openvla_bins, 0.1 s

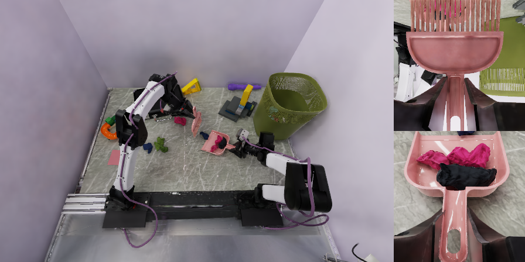R 185 91 893, -79 -18 59, 49 -76 43, 26. L -20 -80 840, 64 56 53, 35 -82 45, 22. Camera 858, 2 -52 -86

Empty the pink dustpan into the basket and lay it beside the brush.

128 128 128 128 128 128 0 133 134 133 131 122 132 0
